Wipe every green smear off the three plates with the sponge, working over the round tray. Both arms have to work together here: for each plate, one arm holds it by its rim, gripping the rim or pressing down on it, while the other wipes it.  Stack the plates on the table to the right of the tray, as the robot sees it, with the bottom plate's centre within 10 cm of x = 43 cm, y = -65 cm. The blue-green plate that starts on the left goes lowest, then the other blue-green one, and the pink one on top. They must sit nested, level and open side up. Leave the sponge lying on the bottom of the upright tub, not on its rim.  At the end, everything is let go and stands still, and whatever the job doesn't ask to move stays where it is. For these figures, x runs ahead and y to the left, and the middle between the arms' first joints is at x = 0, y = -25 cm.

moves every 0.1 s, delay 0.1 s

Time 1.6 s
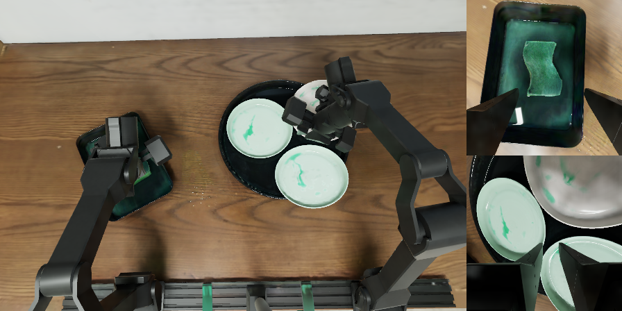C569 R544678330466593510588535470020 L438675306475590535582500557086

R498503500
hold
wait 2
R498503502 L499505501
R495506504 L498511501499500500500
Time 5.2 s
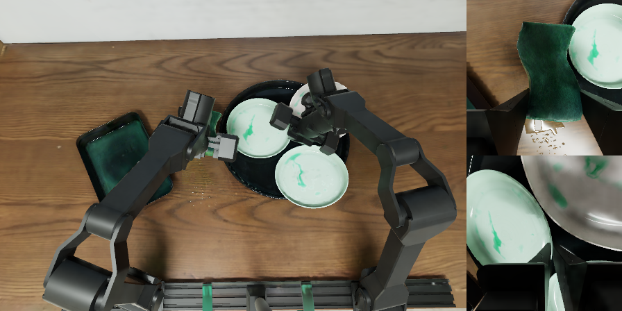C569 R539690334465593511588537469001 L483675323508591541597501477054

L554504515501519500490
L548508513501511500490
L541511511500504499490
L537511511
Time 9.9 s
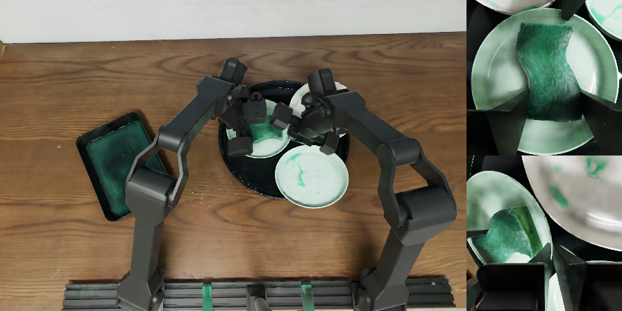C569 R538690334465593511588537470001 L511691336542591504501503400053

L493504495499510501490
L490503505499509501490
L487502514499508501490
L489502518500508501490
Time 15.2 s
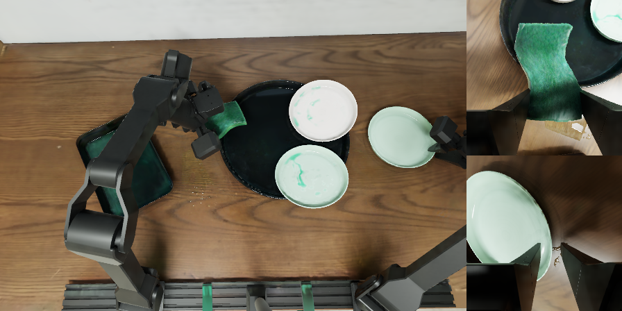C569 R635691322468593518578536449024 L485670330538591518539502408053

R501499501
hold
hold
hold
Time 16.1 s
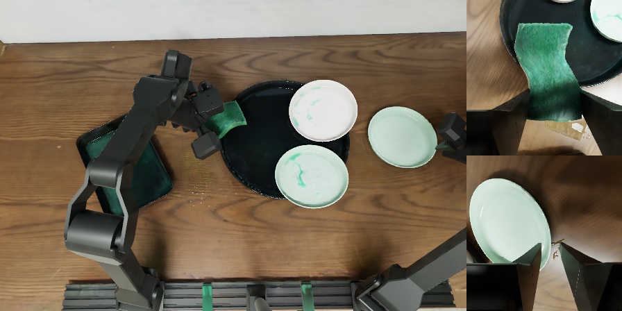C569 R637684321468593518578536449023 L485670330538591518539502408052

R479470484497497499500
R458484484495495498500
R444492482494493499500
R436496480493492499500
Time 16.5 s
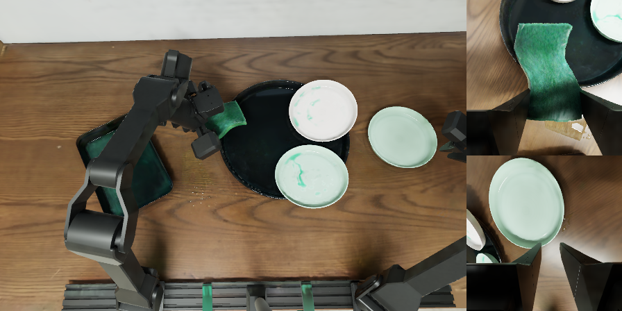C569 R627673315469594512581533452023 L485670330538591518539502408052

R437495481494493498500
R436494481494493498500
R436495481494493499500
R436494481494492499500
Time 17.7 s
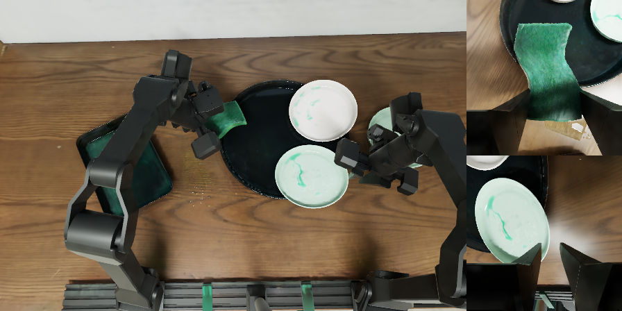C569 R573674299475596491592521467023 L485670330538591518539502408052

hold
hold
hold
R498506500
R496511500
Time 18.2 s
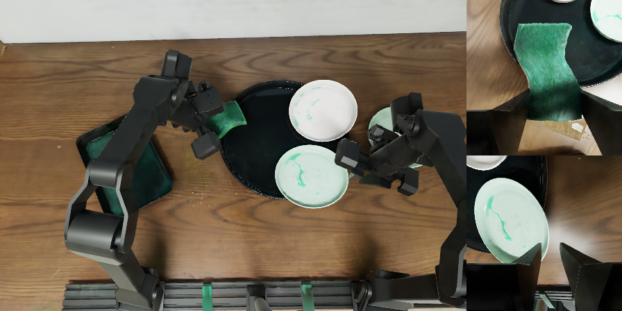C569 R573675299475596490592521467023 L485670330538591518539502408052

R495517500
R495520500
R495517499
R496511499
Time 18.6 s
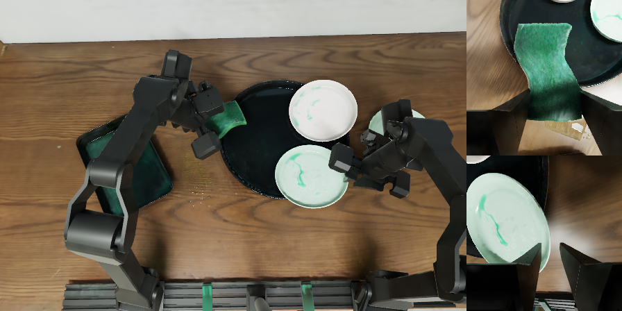C569 R572681299475596490592521467023 L485670330538591518539502408052

R498506500500500500477
R500503501500501500477
R500501500500501500490
hold
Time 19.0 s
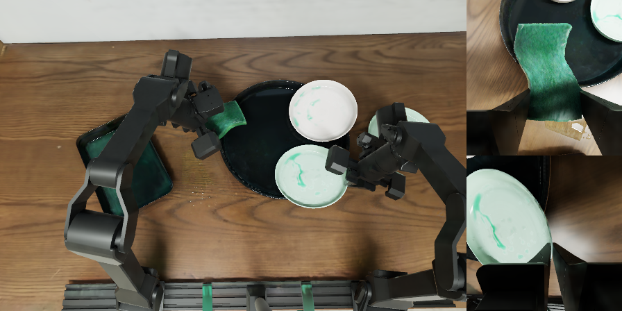C569 R571683299475596490592521467001 L485670330538591518539502408052

hold
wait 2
R499497500501497501499
R498494500503494502499
R493489503505490503499 L503501499500497500490
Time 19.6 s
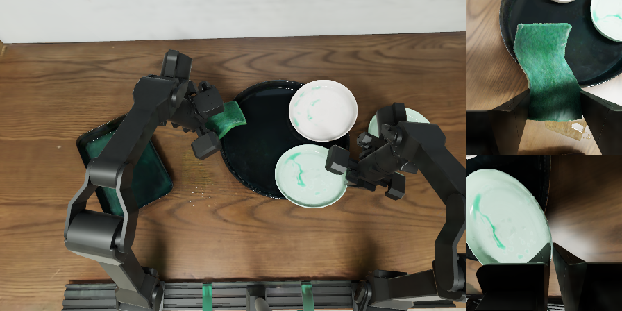C569 R570683299474596491592522468001 L485670330538591518539502408052

R488485507507486505499 L506501497500494500490
R479491518506488505499 L515504493499487499490
R473499528505491503499 L520505490499481499490
R468503535505493502499 L527507486499475499490
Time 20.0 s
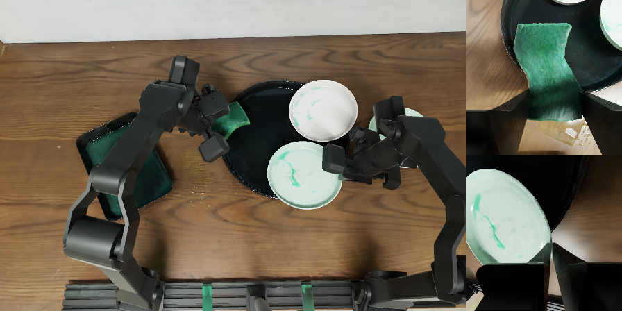C569 R564679303469595493594529485001 L489671328536591522550501413052

R466503537505492503499 L529507484500472499490
R465503537504491504499 L530507483500471498490
R464504537504492503499 L530507484500471498490
R469507533504493503499 L531507483499471499490
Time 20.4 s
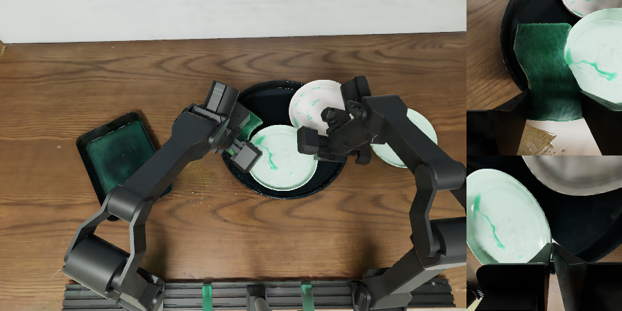C569 R551681317466594495594534497001 L501674322525591534578501438052

R474511529504494502499 L531508483499471499490
R486515517502497501499 L529512488499479499490
R493518508 L526517492499486499490
R498516502 L518515497500494500490
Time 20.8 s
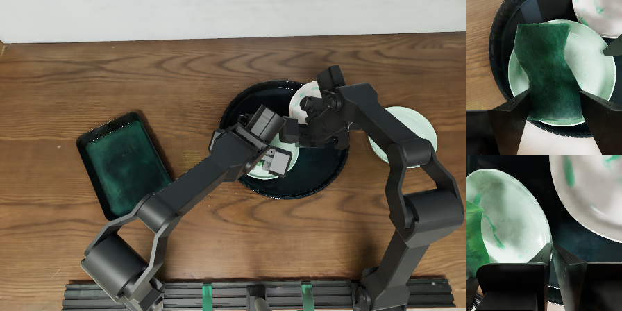C569 R542686326464593496593536505001 L513678316513591540595501468052

R500512502 L512510500
R500506501 L505504501
L502502500
hold
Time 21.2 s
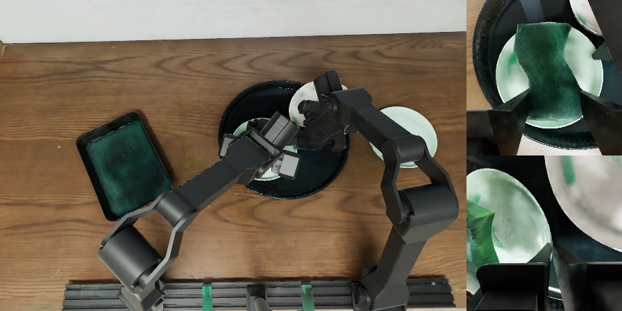C569 R541690326464593496593536505001 L517682316511591541596501471052

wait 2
L499505499
L499510497
L498518498
L499523498
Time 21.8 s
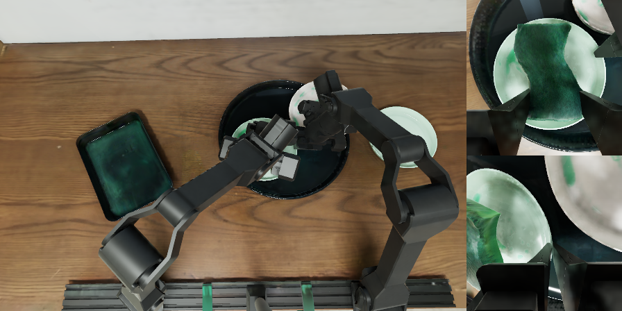C569 R541690326464593496593536505001 L517684315511591541596501471052

L499521499
L499518499
L498511497500502500490
L498507492500505500490
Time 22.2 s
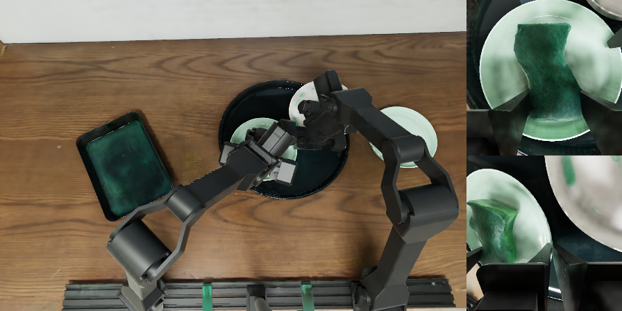C569 R541690326464593496593536505001 L517691315512590541596501471052

L492505500499507501490
L485503509499508501490
L490502517499509501490
L496503520500510501490
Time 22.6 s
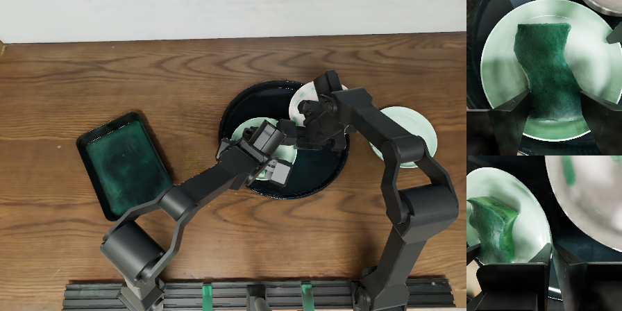C569 R541690326464593496593536505001 L515691317517590540592500461052

L503503513500511501490
L505503504499512501490
L503504498499513501490
L500503497499513501490
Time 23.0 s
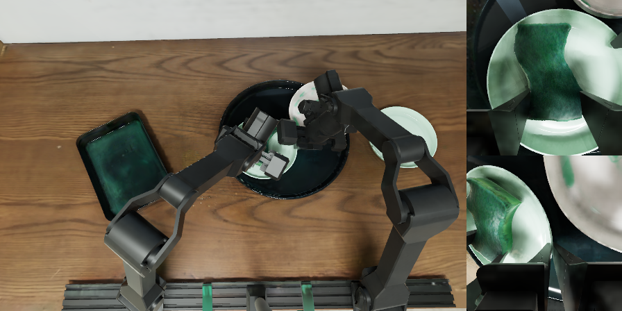C569 R542690327464593496593536504001 L515691322521590538585502448052

L498504489499514501490
L498504482499515501490
L499504480499516501490
L502504481499516501490
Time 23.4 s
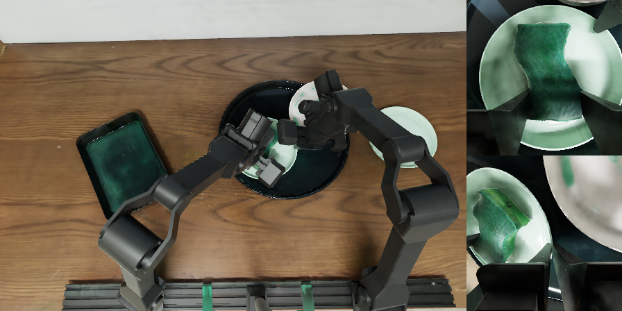C569 R542690326464593496593536504001 L515691318528590533573502432052

L498504491499517501490
L493504500499517502490
L487503508499517501490
L482504510500517501490
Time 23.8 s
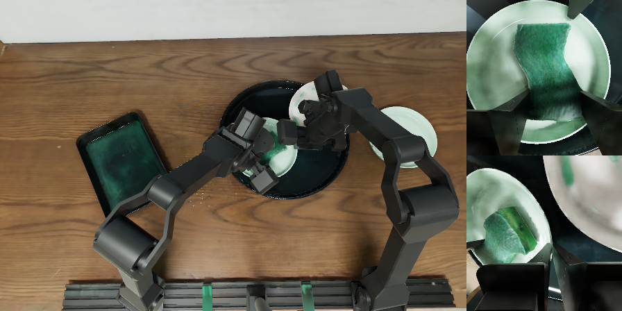C569 R542690326464593496593536504001 L514691316536590525555501416052

L485504516500517501490
L491503520500517502490
L502502520499517502490
L510503518499516502490
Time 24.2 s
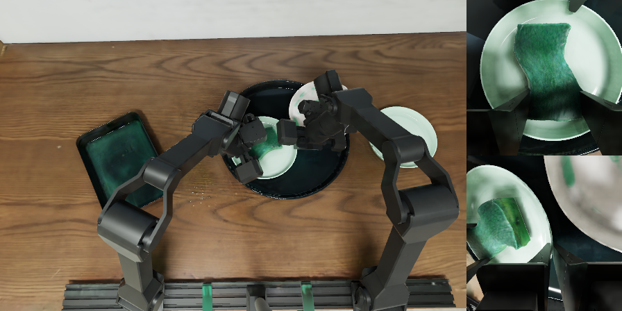C569 R542690326464593496593536504001 L510691323540590516533502406052

L514502506500516501490
L515503494500516500490
L510504487499516501490
L505505484498516501490
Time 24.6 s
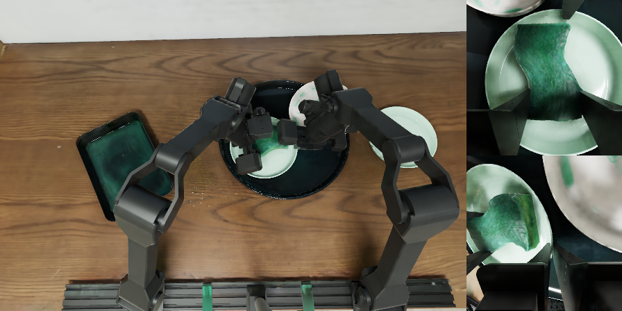C569 R542690327464593497593536504001 L515691326542590508512503401052

L501504482499515501490
L500504481499514501490
L490505484499513501490
L482504488498512501490
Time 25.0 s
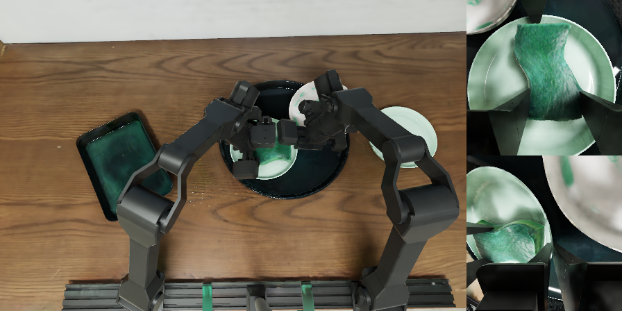C569 R542690326464593496593536504001 L516691320543590500492504400052

L482504502498512501490
L484504514499511502490
L489503519500509501490
L492502519500508501490
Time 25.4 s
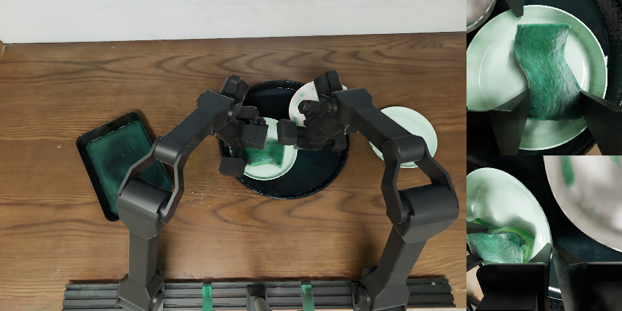C569 R542690326464593496593536504001 L511691322542590491475502403052

L501503516499507501490
L508503514499506501490
L505495506500501501490
L501488499500496501490
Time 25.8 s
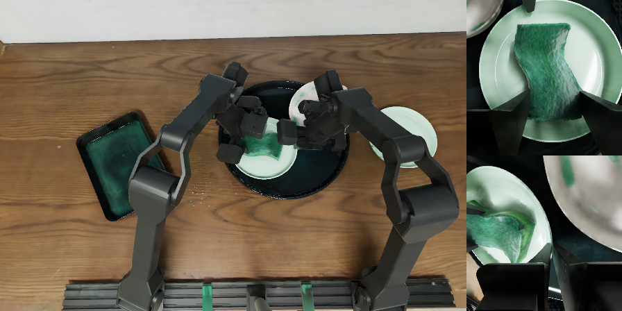C569 R542690327464593496593536504001 L511691328541590487467502406052

L497477494499489500490
L496466493499484499490
L483468488500478499490
L471477483500474500490
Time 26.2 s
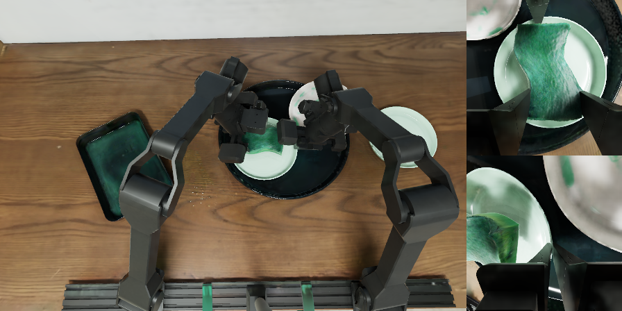C569 R542690326464593496593536504001 L509682326542591494483501402051

L463483481499472500490
L461484481499473499490
L465487482499475499490
L469489484500478500490
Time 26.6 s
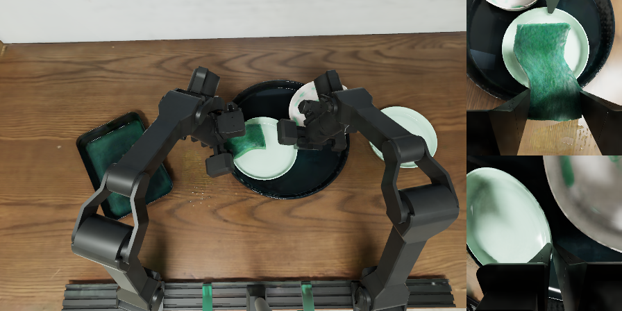C569 R542690326464593496593536504001 L495674318541591509520501402051

L479492489500485500490
L487495492500491500490
L494498497500496500490
L498499499
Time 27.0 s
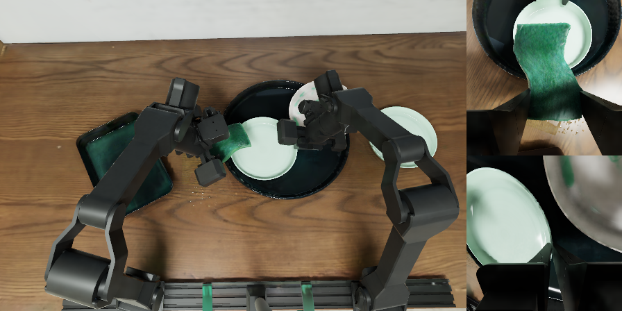C569 R542690326464593496593536504001 L488671314538591517538502408051

hold
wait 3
R500495500
R500489500
R500475500
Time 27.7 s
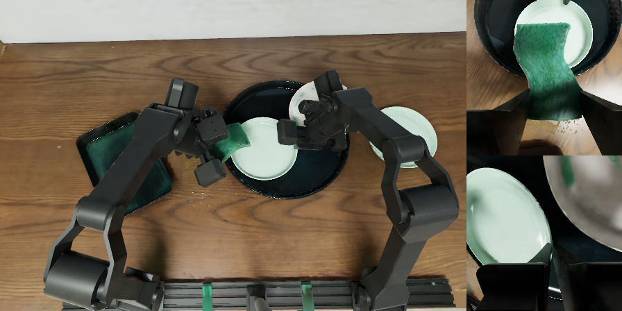C569 R542690326464593496593536504001 L488670314538591517539502408051

R499463499
R504458499
R508459498501501501499
R524473499501504501499
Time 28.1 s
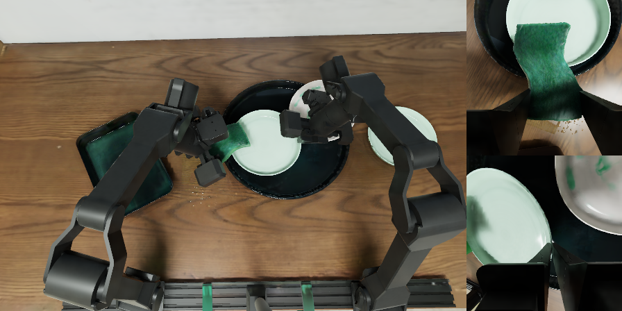C569 R543676326465593496593536504001 L488670314538591518539502408051

R538486499501507500499
R555496498500510500499
R564499497500512500499
R569499496500513500499
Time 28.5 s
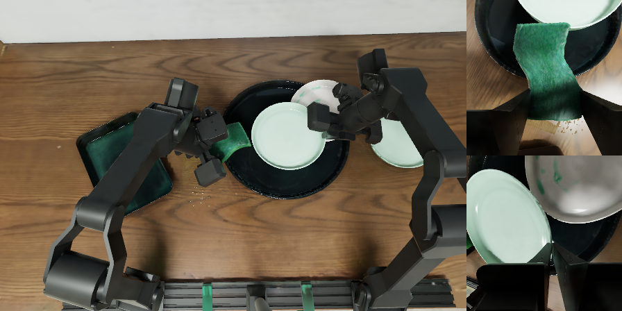C569 R560671326464593500593536494001 L488670314538591518539502408051

R570499496500513499499
R570499497501513499499
R571499497501513500499
R571499497500514500499
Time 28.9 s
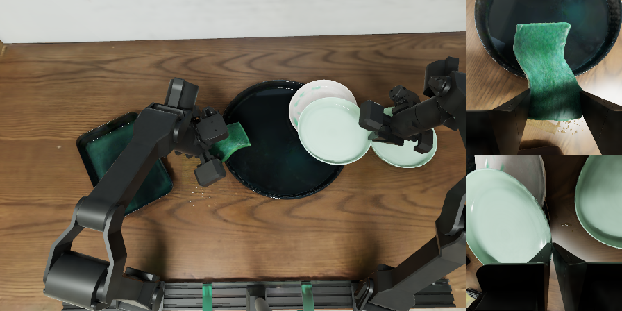C569 R588671324465593507590536477001 L488670314538591518539502408051

R570498497500514500499
R569498497500513500499
R569498496500512500499
R560501498501511500499
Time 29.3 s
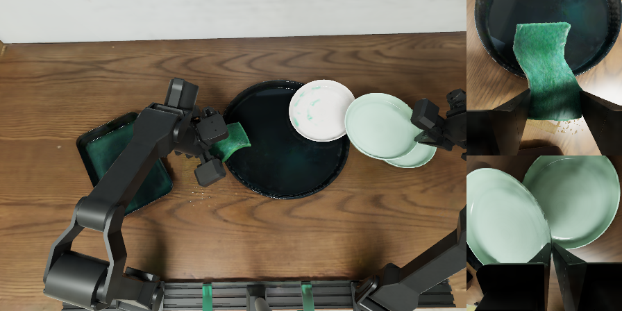C569 R617671323466593513584536460001 L488670314538591518539502408051

R550505498501510500499
R531517500500506499499
R517526500500503499499
R506530501
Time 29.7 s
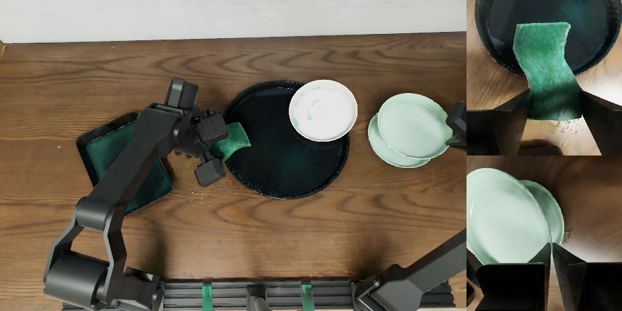C569 R634675322468593517579536450001 L488670314538591518539502408051

R503529501
R501521501
R500515501
R500507501501500500523
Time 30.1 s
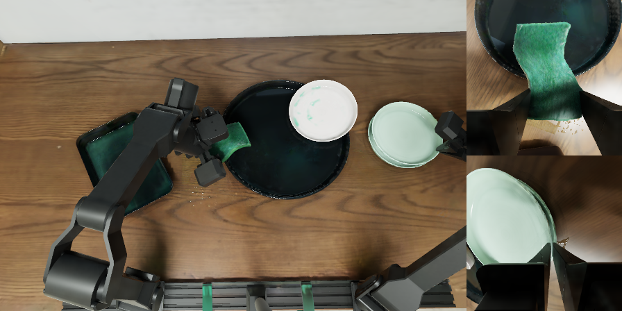C569 R635686322469593517579536450001 L488670314538591518539502408051

R500503500500500500523
R500501500500500500518
hold
hold
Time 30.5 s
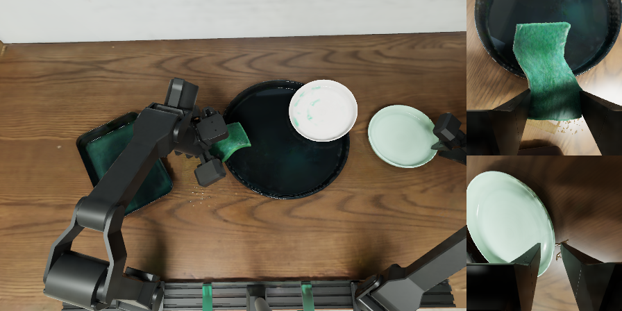C569 R635687322469593517579536450024 L488670314538591518539502408051

hold
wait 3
R501494499
R503489498
R507476495
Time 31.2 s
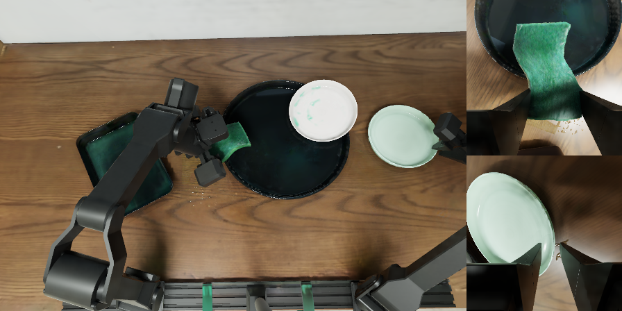C569 R635686322469593518579536450023 L488670314538591518539502408051

R510467492
R502465495501499499500
R491468500501498498500
R472481510502496497500
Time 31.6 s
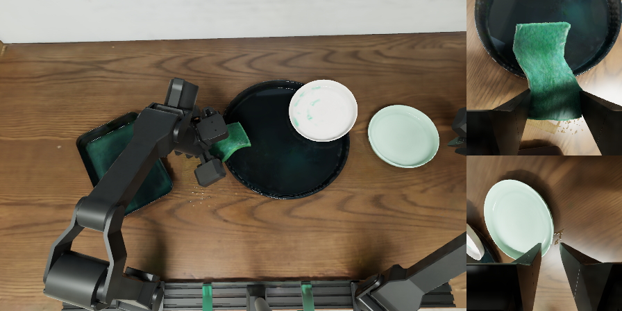C569 R637674320469593518580536451023 L488670314538591518539502408051

R457491517502494496500
R447497522503493495500
R444497524504493495500
R443496524503493495500
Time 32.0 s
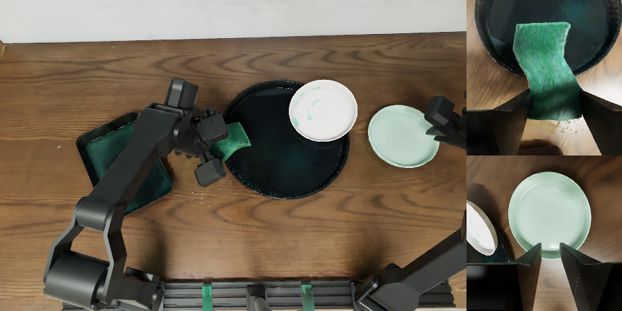C569 R620670327473595519586532459023 L488670314538591518539502408051

R443496524503493495500
R444496523503494495500
R444497523504494495500
R455506521503495496500
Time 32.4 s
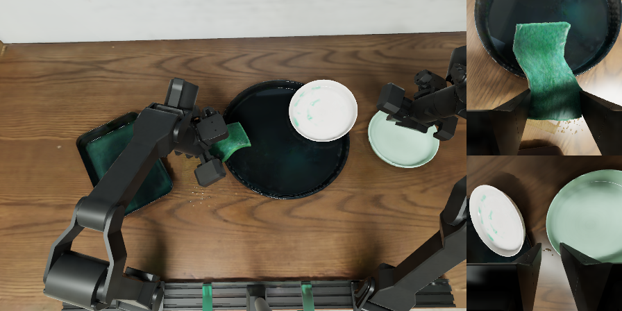C569 R596668336479596520591527469023 L488670314538591518539502408051

R466516518502496497500
R483518511
R493515506
R499507502
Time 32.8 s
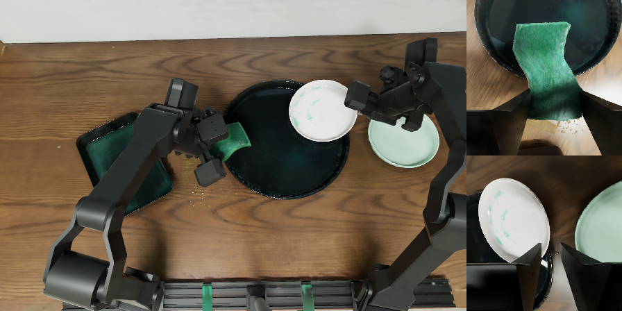C569 R584673342482596522594524475023 L488670314538591518539502408051

R500503501
hold
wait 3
R498505502
R497510504
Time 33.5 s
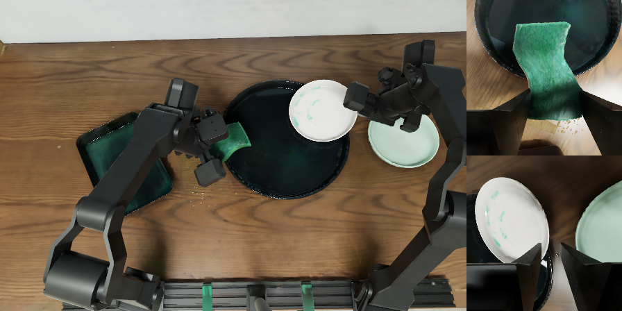C569 R585675342482596522594524474023 L488670314538591518539502408051

R497518506
R496522507
R496518505
R497512503
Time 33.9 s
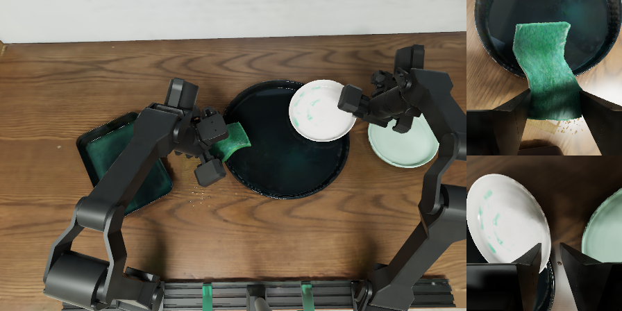C569 R583682345481596522594524474023 L488670314538591518539502408051

R499506502499500500477
R500503501499501500477
R501501501500501500490
hold
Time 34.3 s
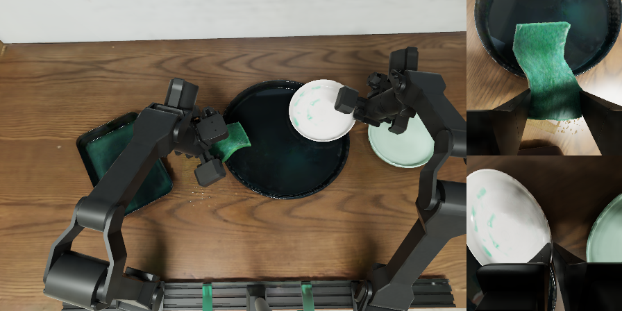C569 R582684345482596521593524474001 L488670314538591518539502408051

hold
hold
hold
R498497499499497501499 L504501499499497500490
R496494498498494502499 L508502500499494500490
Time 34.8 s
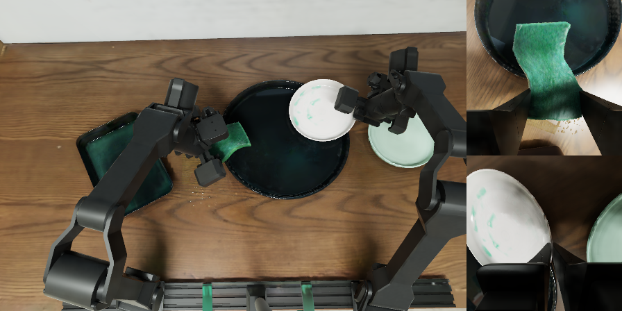C569 R582684345481596521593524474001 L488670314538591518539502408051

R491488496496489504499 L519503500500488499490
R485486493494486506499 L527504501500483499490
R475493482494487506499 L538505501500476499490
R467502474496490505499 L544505501500472498490
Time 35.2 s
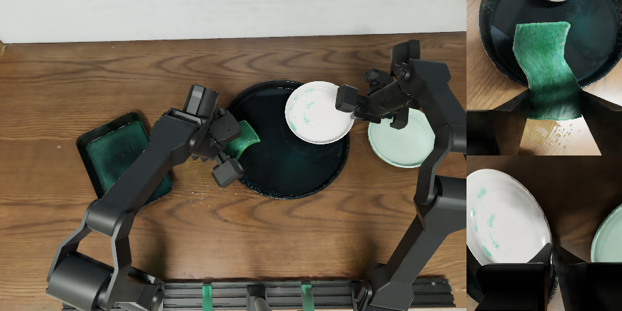C569 R578680343473596512595528486001 L496672314534591524556501417051

R462507468496491504499 L547507501499470498490
R460506467496491504499 L547506502499470498490
R464509470496491504499 L547506501500470499490
R469512474497492504499 L546506501500471499490
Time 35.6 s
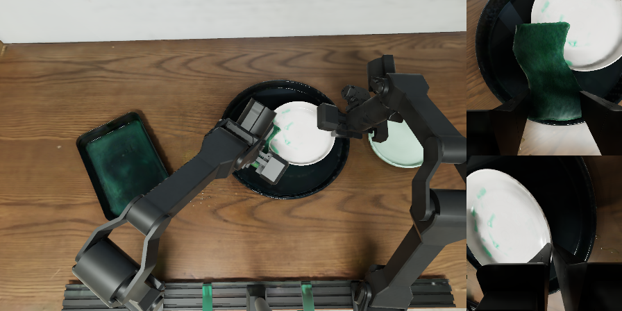C569 R563682330467594502594533496001 L515675315522591535584501446051

R481515485498495502499 L539510501500479499490
R491519493 L533515501500486499490
R498516499 L522514501500494500490
R500514499 L513510501
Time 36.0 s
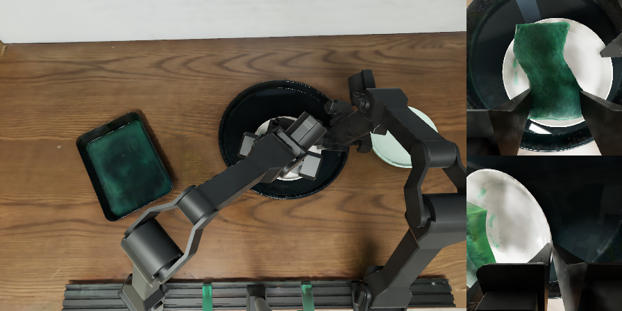C569 R557688325464593498593536501001 L530680315512591540595501470051

R500506500 L506504500
R500502500 L502501500
hold
hold
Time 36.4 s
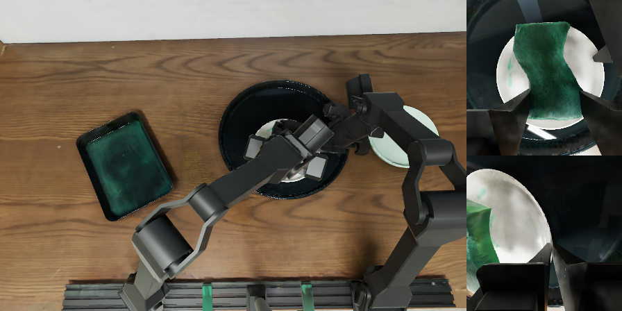C569 R557691325464593498593536501001 L532682315511591540596501471051

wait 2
L500505498
L499509496
L499518496
L499523497
